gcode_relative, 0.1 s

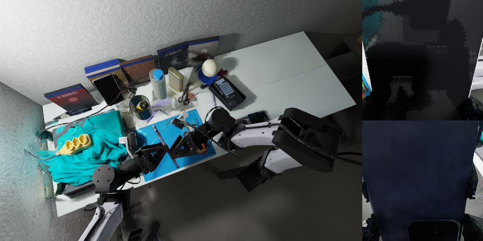R 235 -31 177, 2 100 0, 32 -1 -95, 74. L 267 -17 190, 0 -100 -1, -37 -1 93, 73. Camera 147 -1 768, 27 -19 -94, -56 -83 1

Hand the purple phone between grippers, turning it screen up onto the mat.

T1 G91 G1 X0.0 Y0.0 Z0.0 A0.0 B0.0 C0.0 S39.6
T2 G91 G1 X0.0 Y0.0 Z0.0 A0.0 B0.0 C0.0 S31.8
